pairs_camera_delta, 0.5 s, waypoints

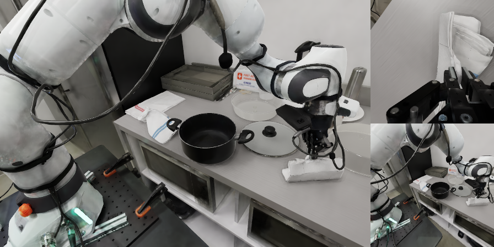R 417 103 660, 16 88 45, -6 -45 89, 9. Camera 609, -12 -82 -56

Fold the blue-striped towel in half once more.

position x=-2 y=-6 z=+52 rotation rx=-13.0 ry=+3.2 rz=+0.2 grip=-9
